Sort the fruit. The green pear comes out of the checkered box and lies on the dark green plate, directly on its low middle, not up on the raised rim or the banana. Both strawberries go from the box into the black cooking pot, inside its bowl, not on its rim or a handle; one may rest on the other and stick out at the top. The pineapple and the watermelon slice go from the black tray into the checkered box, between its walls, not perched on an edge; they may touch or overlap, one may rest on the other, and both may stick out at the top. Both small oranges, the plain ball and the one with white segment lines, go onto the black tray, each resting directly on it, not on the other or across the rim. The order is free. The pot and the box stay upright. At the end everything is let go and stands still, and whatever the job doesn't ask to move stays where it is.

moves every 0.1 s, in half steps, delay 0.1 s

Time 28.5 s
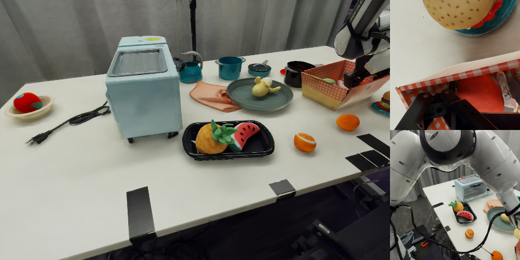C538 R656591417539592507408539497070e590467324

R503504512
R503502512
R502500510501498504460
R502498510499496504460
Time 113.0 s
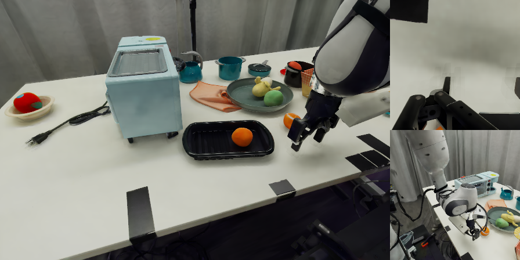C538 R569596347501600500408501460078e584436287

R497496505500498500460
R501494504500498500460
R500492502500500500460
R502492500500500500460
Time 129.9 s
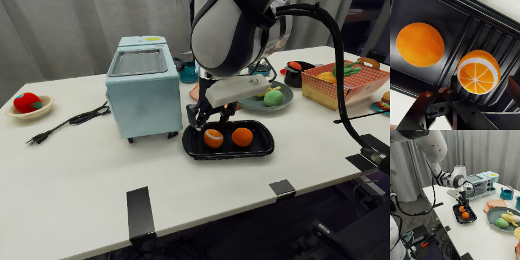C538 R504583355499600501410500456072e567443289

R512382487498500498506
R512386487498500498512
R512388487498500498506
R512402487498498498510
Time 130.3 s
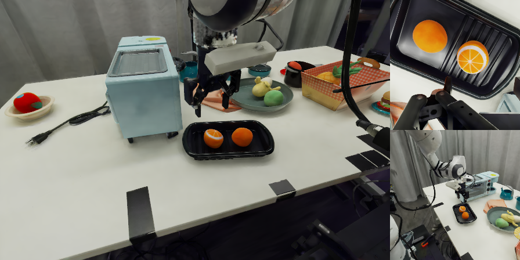C538 R504567355499600502410500456082e573437282

R512412487498498498507
R512442487
R510466488
R510484490
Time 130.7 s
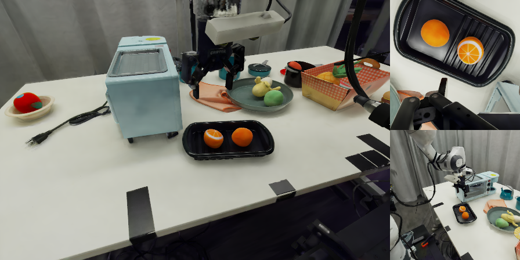C538 R504557355499600503410500456089e577434278

R508492490495498497500
R508494490
R508494490
R505492493
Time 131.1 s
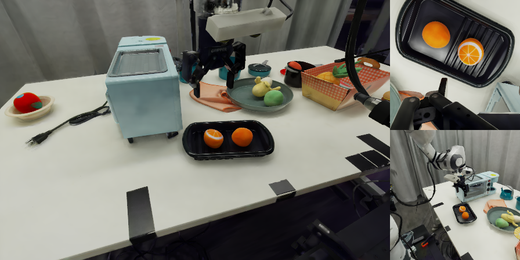C538 R505557354500600501410501456089e577434277

R503492497
R502492498
R502496500
hold
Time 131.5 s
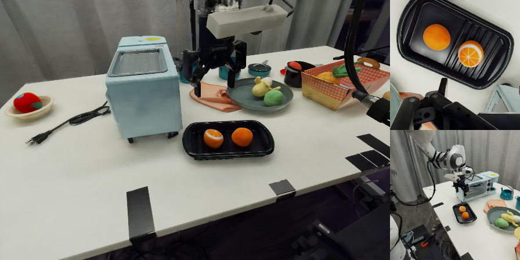C538 R505556354500600500411501455089e577434277

hold
hold
hold
hold
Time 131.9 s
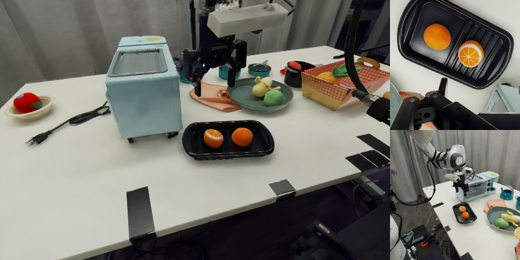C538 R505556354500600500411500455089e578434277

hold
hold
hold
hold
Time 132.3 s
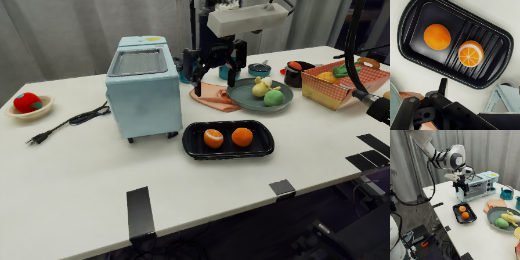C538 R505556354500600500411500455089e578434277

hold
hold
hold
hold
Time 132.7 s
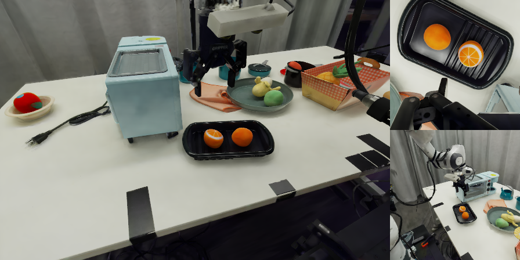C538 R505556354500600500411500455089e578434277

hold
hold
hold
hold
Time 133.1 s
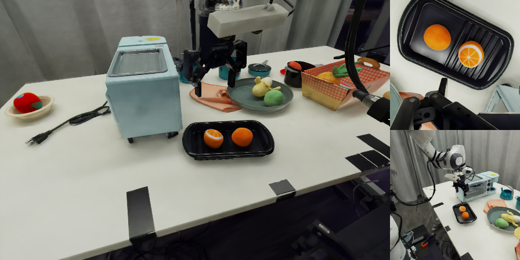C538 R505556354500600500411501455089e578434277

done
